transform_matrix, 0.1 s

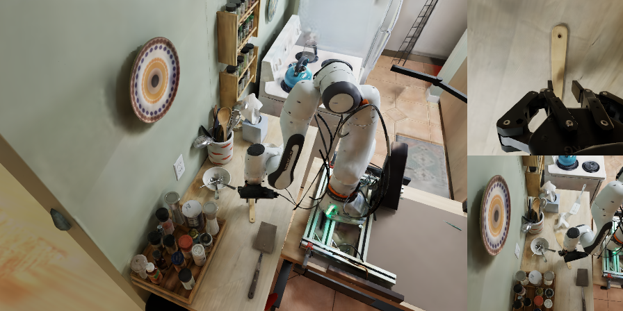R 354 142 41, -2 5 -100, 92 39 0, 39. Camera 134 843 1193, 27 -60 -75, -91 -42 0
matrix: -0.389 0.921 -0.019 0.354 0.920 0.389 0.047 0.142 0.051 0.001 -0.999 0.041; gripper: 0.039

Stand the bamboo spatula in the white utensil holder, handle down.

matrix: -0.400 0.914 -0.066 0.357 0.904 0.406 0.133 0.124 0.148 -0.007 -0.989 0.061
